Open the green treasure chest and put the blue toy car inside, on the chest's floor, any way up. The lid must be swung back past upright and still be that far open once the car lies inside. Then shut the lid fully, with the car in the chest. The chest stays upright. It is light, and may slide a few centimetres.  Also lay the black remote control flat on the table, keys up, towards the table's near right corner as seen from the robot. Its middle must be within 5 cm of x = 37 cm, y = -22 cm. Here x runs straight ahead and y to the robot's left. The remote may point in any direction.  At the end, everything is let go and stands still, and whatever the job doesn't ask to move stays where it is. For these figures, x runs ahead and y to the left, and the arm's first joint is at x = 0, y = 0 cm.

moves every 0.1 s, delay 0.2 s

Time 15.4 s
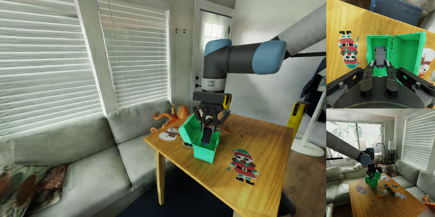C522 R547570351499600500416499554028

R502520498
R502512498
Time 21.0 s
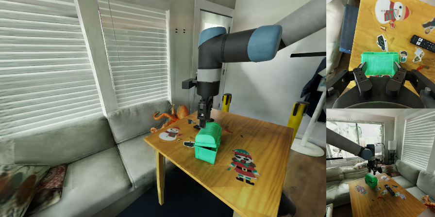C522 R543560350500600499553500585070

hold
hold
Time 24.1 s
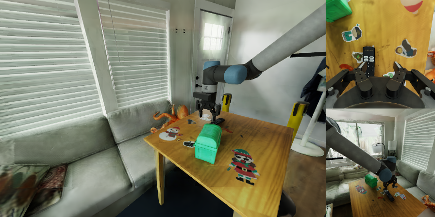C522 R564583402500600500439500579070

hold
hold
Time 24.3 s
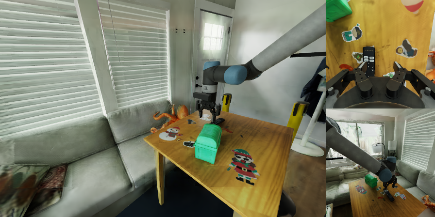C522 R564583402500600500439500579070

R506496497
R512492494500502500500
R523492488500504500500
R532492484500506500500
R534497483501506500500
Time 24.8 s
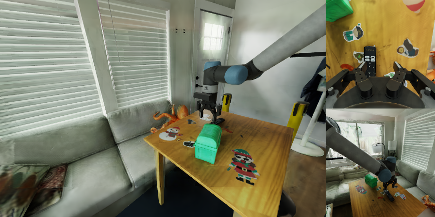C522 R566583401500600500440500580070

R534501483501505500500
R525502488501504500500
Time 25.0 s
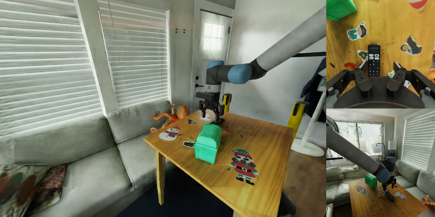C522 R570582398500600499442501581070

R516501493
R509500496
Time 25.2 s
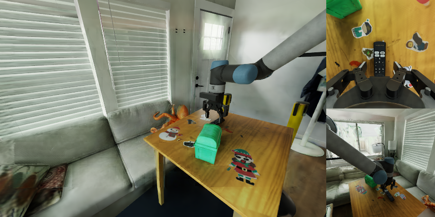C522 R573583397500600499443501582070

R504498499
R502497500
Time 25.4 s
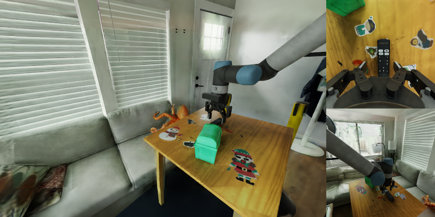C522 R576583395500600500444501583070

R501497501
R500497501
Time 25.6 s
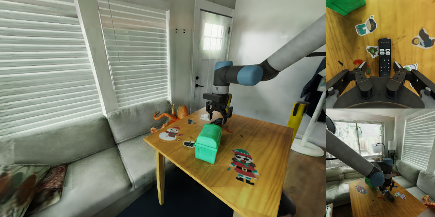C522 R576584395500600500444500583070

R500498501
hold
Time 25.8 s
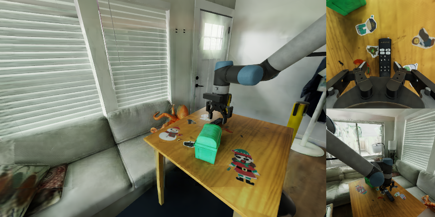C522 R576583395500600500445500583070

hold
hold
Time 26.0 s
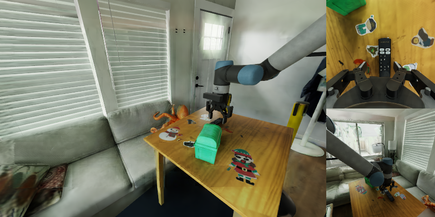C522 R576583395500600500445500583070

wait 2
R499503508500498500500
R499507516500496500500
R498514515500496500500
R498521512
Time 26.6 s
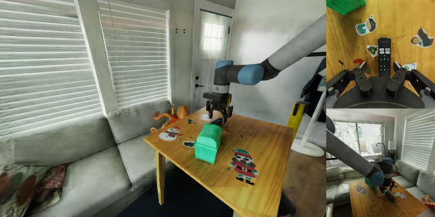C522 R576583396500600500444500583070

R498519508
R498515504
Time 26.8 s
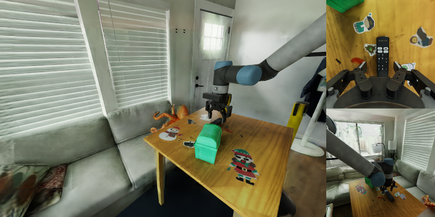C522 R576584398500600500442500582070

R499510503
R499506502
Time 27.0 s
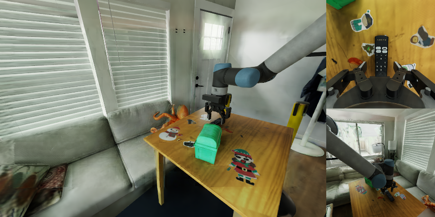C522 R576587399500600500442500581070

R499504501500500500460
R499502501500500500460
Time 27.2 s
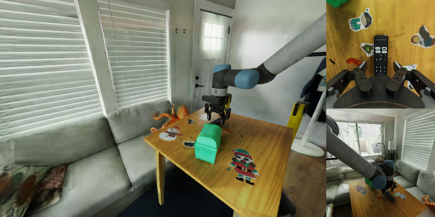C522 R576588399500600500442500581070

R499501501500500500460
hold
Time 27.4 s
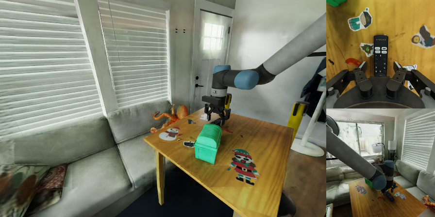C522 R576588399500600500442500581070

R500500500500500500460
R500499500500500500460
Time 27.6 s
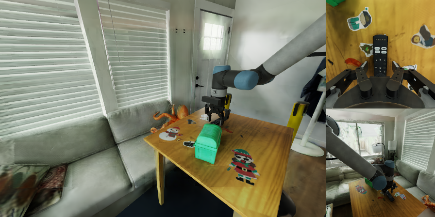C522 R576588399500600500442500581047

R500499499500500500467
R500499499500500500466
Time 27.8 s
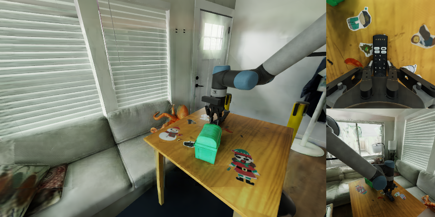C522 R576588399500600500442500581033

R500499499500500500466
hold
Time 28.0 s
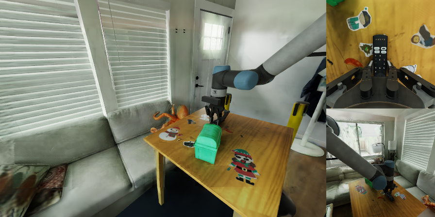C522 R576588399500600500442500581033

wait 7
R501490500
R502479500
R519468495
R535459491
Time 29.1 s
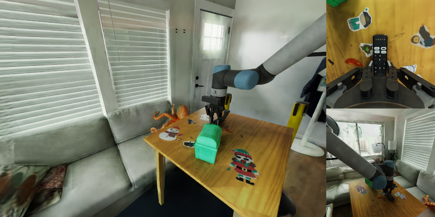C522 R576587399500600500442500581033

R558466485
R577475480
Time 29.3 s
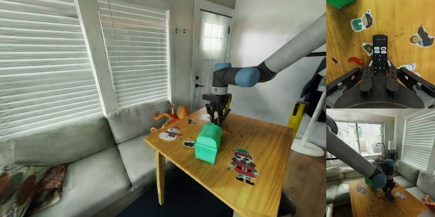C522 R577584398500600500442500581033

R589486476
R597493473
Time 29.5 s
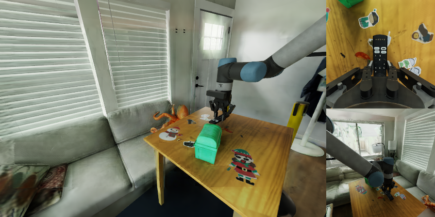C522 R585578396500600500442500581033

R600496472
R602498471
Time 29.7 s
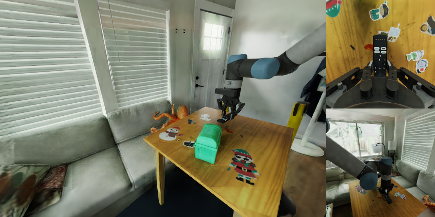C522 R596577393500600500442500581033

R596503472
R590509474
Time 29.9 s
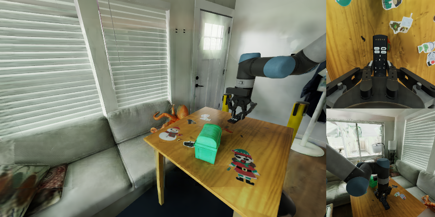C522 R608577390500600500442500581033

R568520480
R549531486
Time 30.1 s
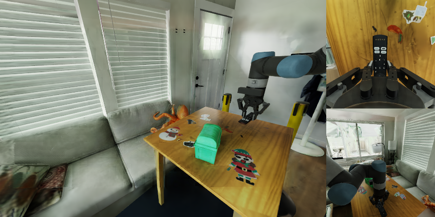C522 R620577386500600500442500581033

R530533491
R517533496
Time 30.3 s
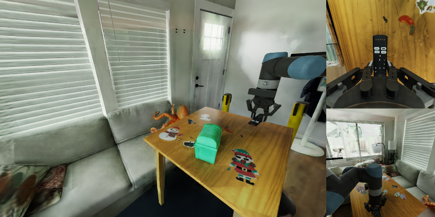C522 R628579384500600500442500581033

R509525498
R504518499
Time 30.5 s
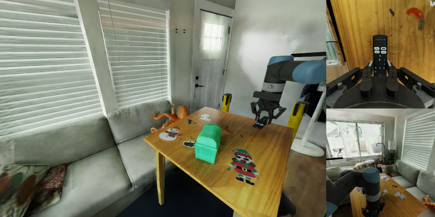C522 R631583383500600501442499581033

R502511499
R501507500
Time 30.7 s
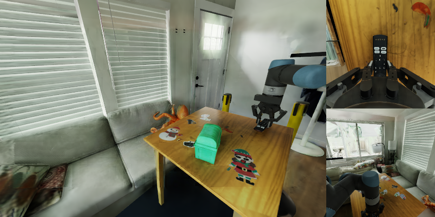C522 R632586382500600501442499581033

R501504500
R501503500
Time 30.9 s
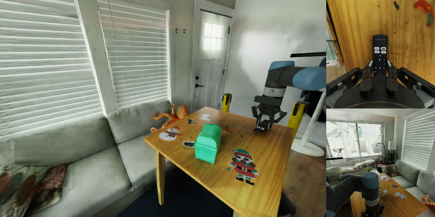C522 R632587382500600501442499581033

R501503500
hold
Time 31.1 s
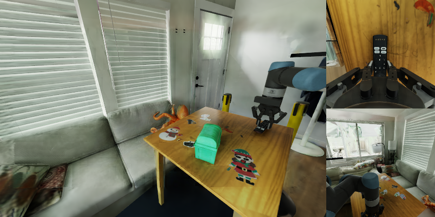C522 R632587382500600501442499581033

hold
hold
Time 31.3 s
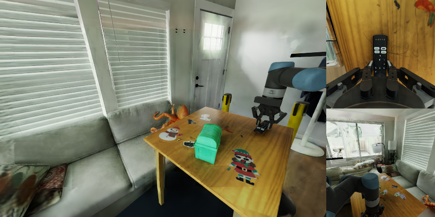C522 R632587382500600501442500581033

hold
hold
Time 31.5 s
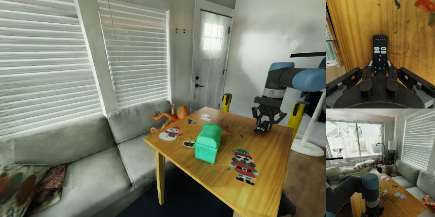C522 R632588382500600500442500581033

hold
R499498500500500500521
R499498500500500500521
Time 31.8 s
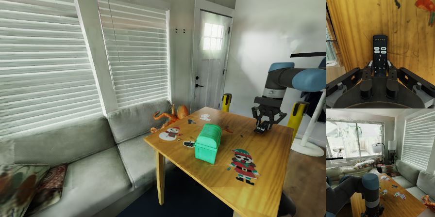C522 R632588382500600500442500581033

R499484500500500500525
R499470500500500500525
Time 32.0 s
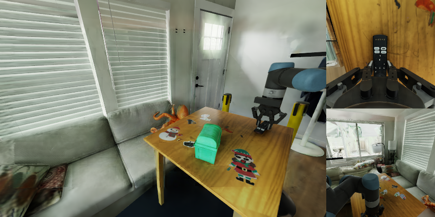C522 R632588382500600500442500581033

R500449501500500500532
R500432502500500500519
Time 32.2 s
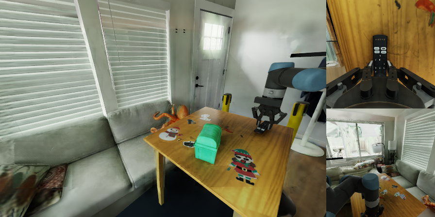C522 R632587382500600500442500581047

R500428502500500500513
R500429502501500500512
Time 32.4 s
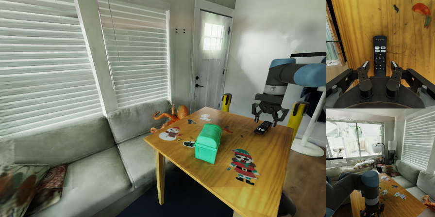C522 R632580382500600500442500581058

R500446501501500500508
R500463501501500500505
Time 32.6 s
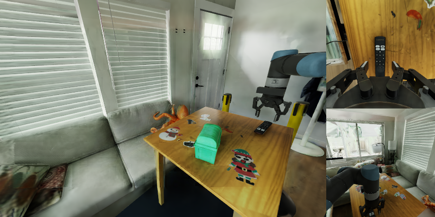C522 R632572382500600499442500581066

R500478501
R500488502
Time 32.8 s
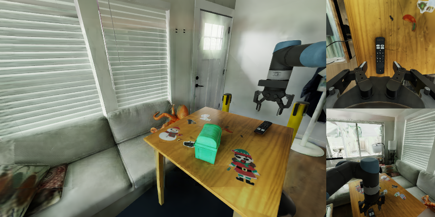C522 R632566382500600500442500581070

R500493502
R500496502
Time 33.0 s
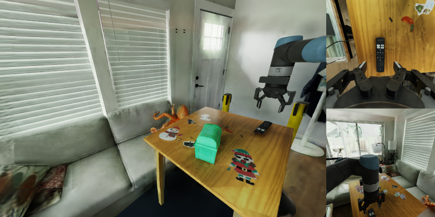C522 R632564382500600500442500581070

R500497502
R500498502
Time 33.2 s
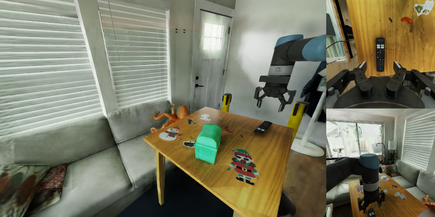C522 R632563382500600500442500581070

hold
hold
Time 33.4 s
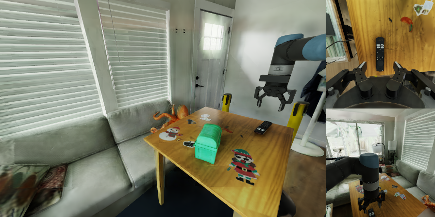C522 R632563382500600500442500581070

hold
hold
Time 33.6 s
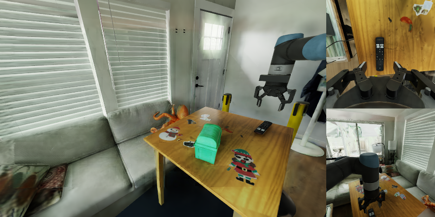C522 R632562382500600500442500581070

hold
hold
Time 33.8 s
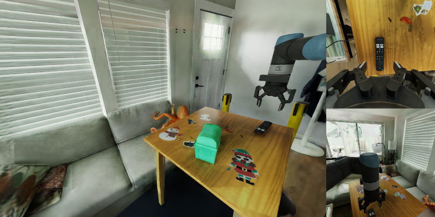C522 R632562383500600500442500581070

hold
hold
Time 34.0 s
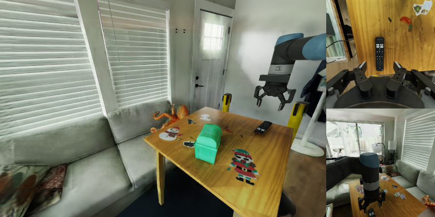C522 R632562383500600500442500581070

hold
hold
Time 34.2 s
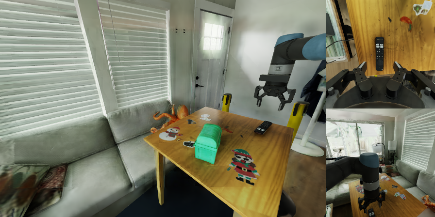C522 R632562383500600500442500581070

hold
hold
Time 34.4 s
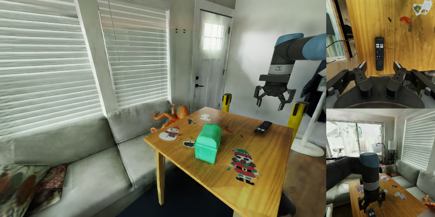C522 R632562383500600501442500581070

hold
hold
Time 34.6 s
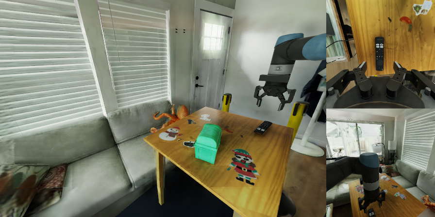C522 R632562383500600500442500581070

hold
hold
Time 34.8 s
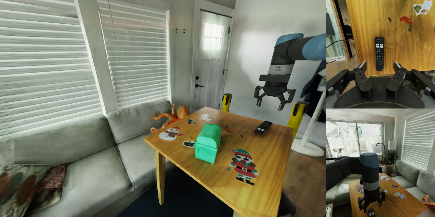C522 R632562383500600500442500581070

done
